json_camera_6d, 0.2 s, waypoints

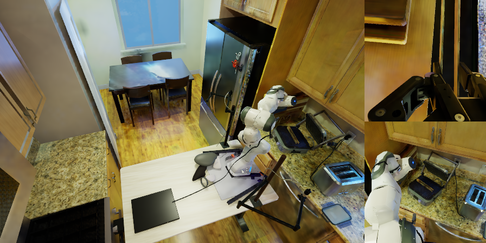R 777 -195 1724, -21 -12 97, -95 26 -17, 25. Camera 1411, 0 -74 -67
{"arm": {"position": [0.777, -0.195, 1.724], "rotation": [0.231, 0.958, 0.170, -0.951, 0.259, -0.169], "gripper": 0.025}}

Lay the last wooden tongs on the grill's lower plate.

{"arm": {"position": [0.824, -0.118, 1.684], "rotation": [0.192, 0.972, -0.132, -0.973, 0.172, -0.154], "gripper": 0.000}}
